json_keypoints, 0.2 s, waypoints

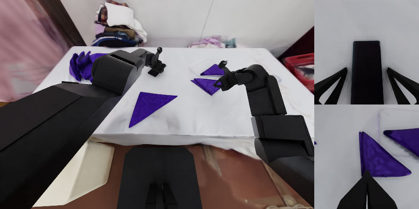R 594 -326 65, 40 27 -87, 57 -82 1, 0. L 805 20 16, 47 -31 -83, -57 -82 -1, 97. Base. Camera 218 22 486, 50 0 -87, 0 -100 0
{"right": {"points": [545.7, -358.2, 170.2, 588.1, -317.3, 65.2, 599.6, -333.7, 65.4]}, "left": {"points": [749.4, 57.8, 115.1, 771.7, -27.6, 15.0, 838.8, 67.9, 16.6]}, "base": [0.0, 0.0, 0.000]}

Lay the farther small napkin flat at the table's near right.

{"right": {"points": [545.7, -358.0, 170.1, 588.2, -317.3, 65.0, 599.7, -333.7, 65.2]}, "left": {"points": [750.0, 46.5, 129.8, 770.0, -39.2, 29.3, 838.3, 56.3, 30.0]}}
